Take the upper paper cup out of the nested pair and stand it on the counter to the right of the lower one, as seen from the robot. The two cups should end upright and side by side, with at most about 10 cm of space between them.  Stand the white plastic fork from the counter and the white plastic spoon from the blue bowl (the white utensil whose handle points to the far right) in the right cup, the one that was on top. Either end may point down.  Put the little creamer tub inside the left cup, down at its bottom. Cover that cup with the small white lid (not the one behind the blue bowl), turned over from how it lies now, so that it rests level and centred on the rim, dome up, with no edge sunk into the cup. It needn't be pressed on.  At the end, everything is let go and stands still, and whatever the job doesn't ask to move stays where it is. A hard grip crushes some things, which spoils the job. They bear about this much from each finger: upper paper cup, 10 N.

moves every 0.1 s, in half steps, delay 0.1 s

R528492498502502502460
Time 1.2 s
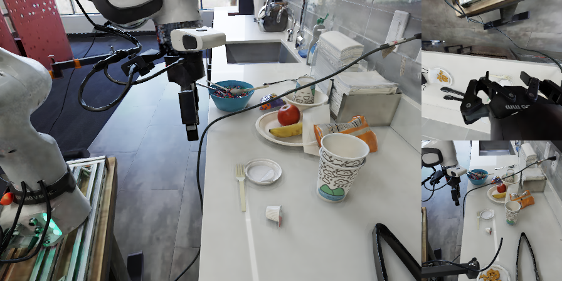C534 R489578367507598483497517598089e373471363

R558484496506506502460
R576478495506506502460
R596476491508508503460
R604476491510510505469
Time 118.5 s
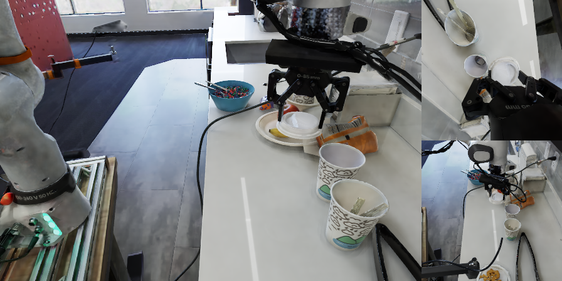C534 R546573366500600500410500543077e429474365

R568522499
R564518501
R558516502
R552514504
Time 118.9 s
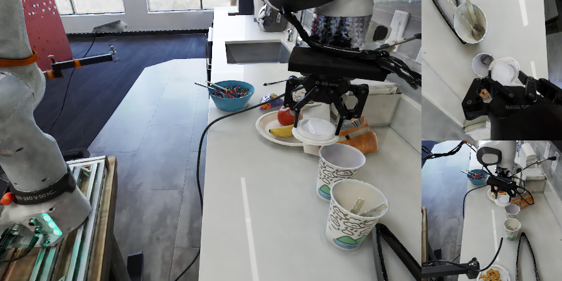C534 R554576364500600500410500543077e438478367

R546514505
R541512507
R539510507
R537510507
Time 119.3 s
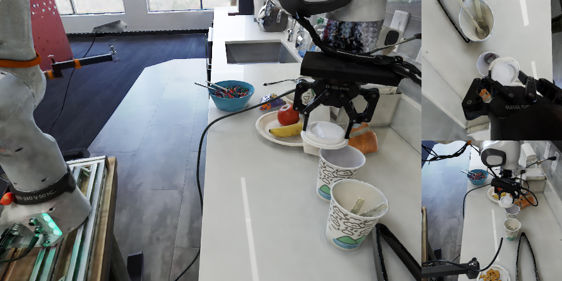C534 R558578363499600499410500543077e442480368

R537510507
R531508508
R525506508
R521506511
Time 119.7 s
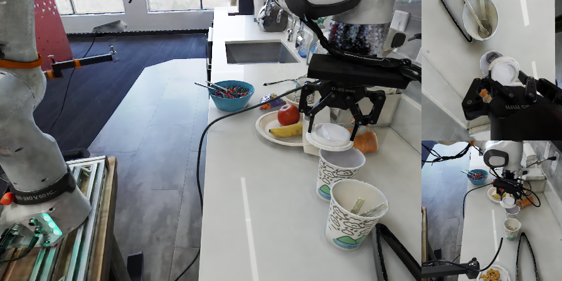C534 R560579363499600499410500543077e444482368

R517504511
R515504509
R511502507
R506502504
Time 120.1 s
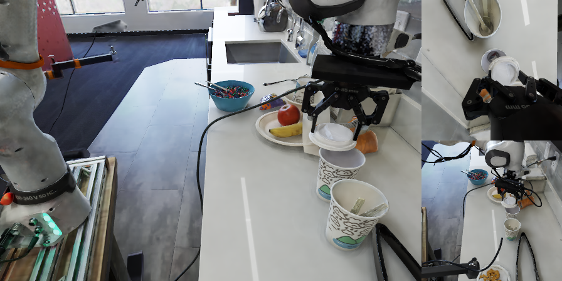C534 R562579364500600500409500543077e446483368

hold
hold
hold
hold
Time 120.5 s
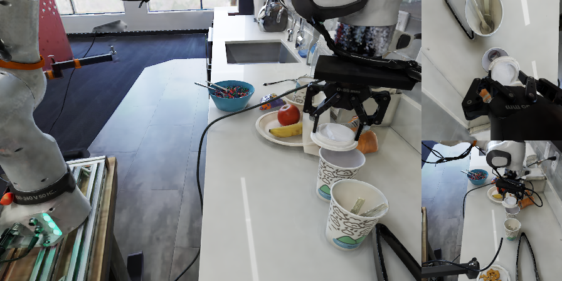C534 R563579364500600500409500542077e446483368

hold
R496498502
R496498502
hold
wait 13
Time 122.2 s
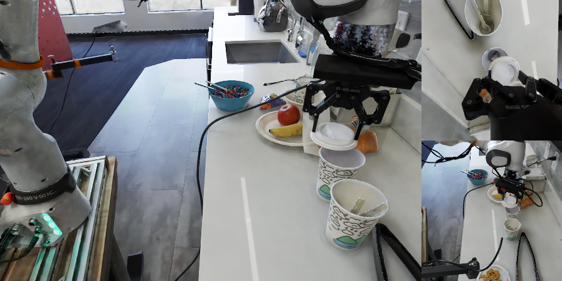C534 R562579364499600500409499542077e446483368

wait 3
R507504485
R512508475
R516510465
R519512463
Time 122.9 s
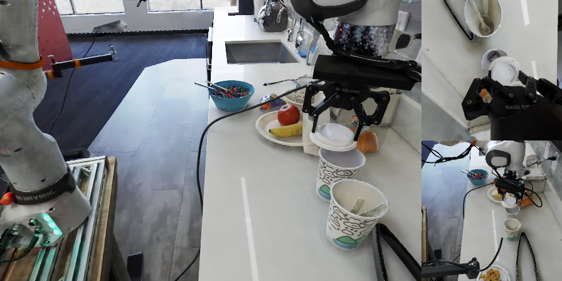C534 R562579363499600500410499543077e446483368

R521512464
R522512474
R523516482
R525520486
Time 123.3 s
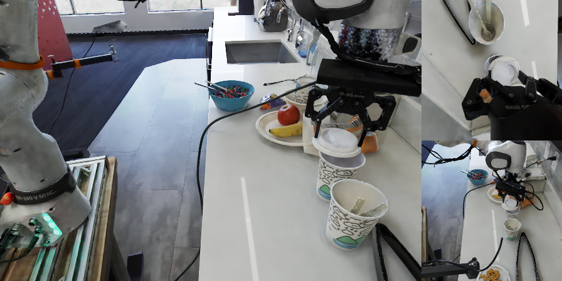C534 R562579359499600500410499543077e446483367

R527524486
R529528484
R529524486
R529518488
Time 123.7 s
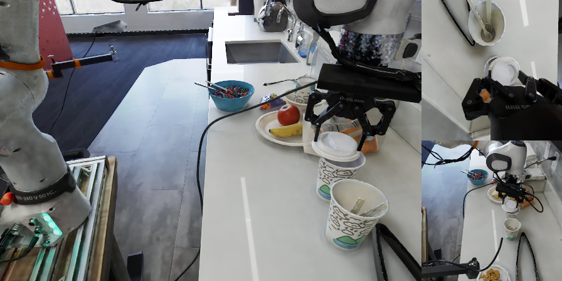C534 R562581358498600500410498543077e447484366

R529512492
R529508492
R530508494
R530508494
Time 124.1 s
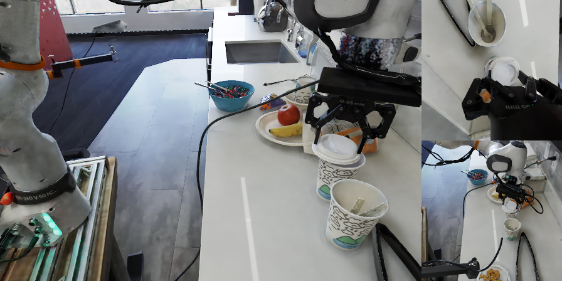C534 R562582357498600500410498543077e448484366

R526508492
R518508495
R512504495
R504500498
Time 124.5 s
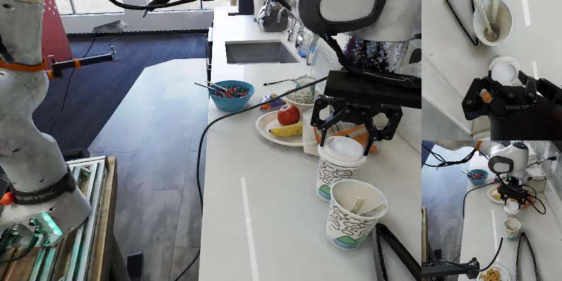C534 R565584357499600500409500542077e450486366

hold
R496496500
R496496500
R494498500
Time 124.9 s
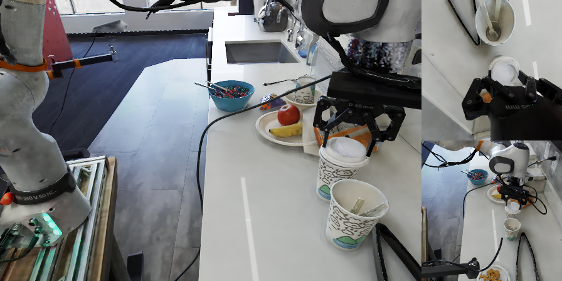C534 R566583356500600500409500542077e450486366

R494498500
R494498502
R494498502
R494498502
R494498502
R494498502
R494498502
R494498502
R494498502
R494500502
R494500502
R494500500
hold
R498508500
R498514500
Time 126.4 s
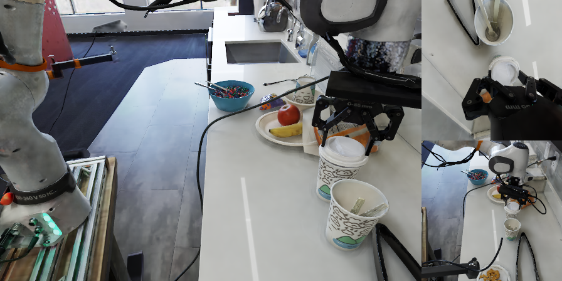C534 R565583357500600500409500542077e450486366

R500520500
R502520500
R506522500
R506528500
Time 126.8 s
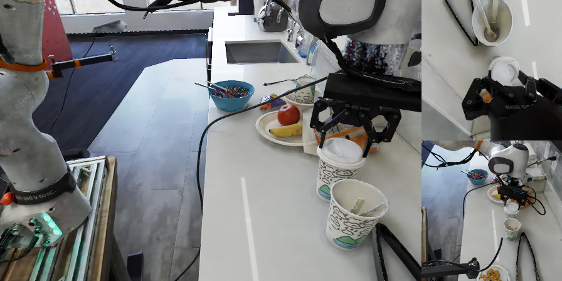C534 R564584357499600500409499542077e450486366

R506526500
R508522499
R510510499
R510498499
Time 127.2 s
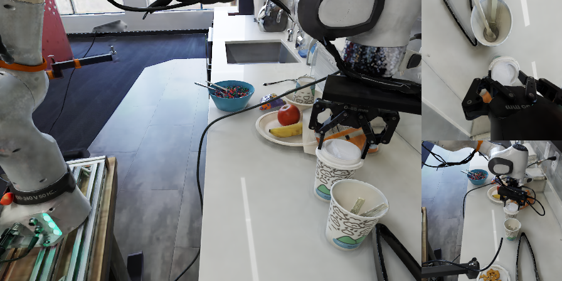C534 R564585357499600500410499543077e450486366

R510498499500500498514
R510498499500500498507
R510500499500500498507
R508500499
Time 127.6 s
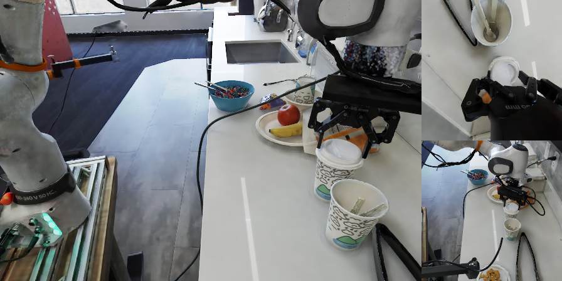C534 R564585357499600500410499543083e450486366

R508500499
R508500499
R508500499
R508500499
R508500499
R508500499
R506502500
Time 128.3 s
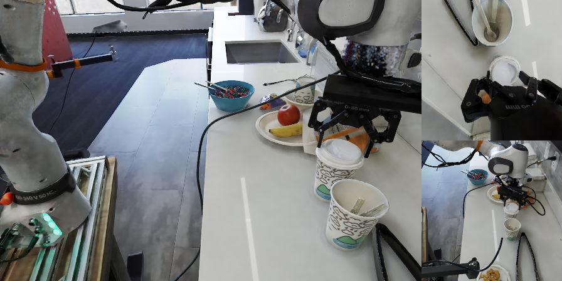C534 R565585357499600500410499543084e450486366

R504486500
R504470500
R502438500
R496412498
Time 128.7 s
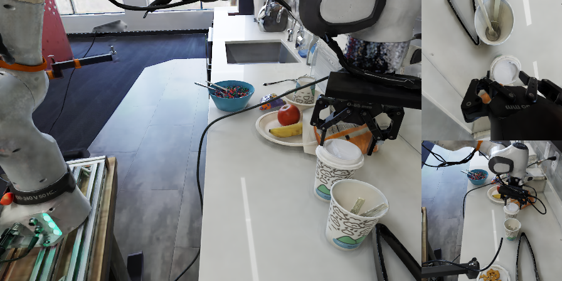C534 R567582357501600500409501542084e449485366

R490384499
R486368495
R485400493498502506500
R485442491496502506500
